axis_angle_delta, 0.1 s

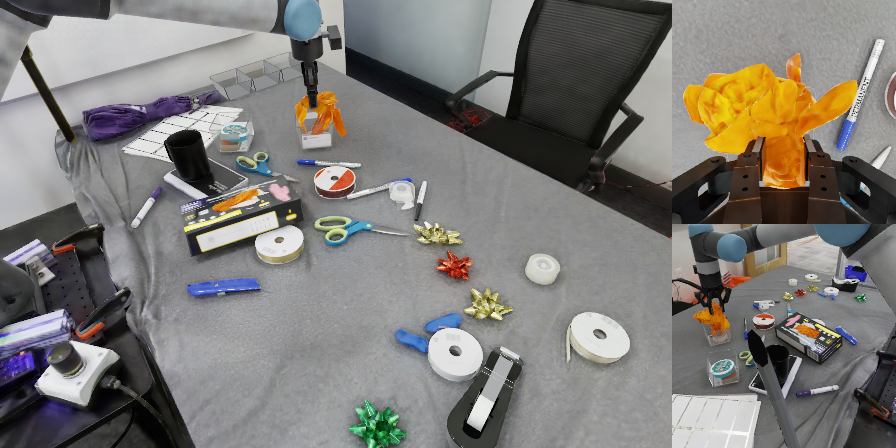R 777 137 138, 1 0 -100, -49 -87 0, 28. Camera 269 -722 614, 40 62 -68, 81 -58 -5

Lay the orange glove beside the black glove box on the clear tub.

position: -0.2 -0.1 -0.7; rotation: 0.26 0.90 -0.36 0.4; gripper: 1.8
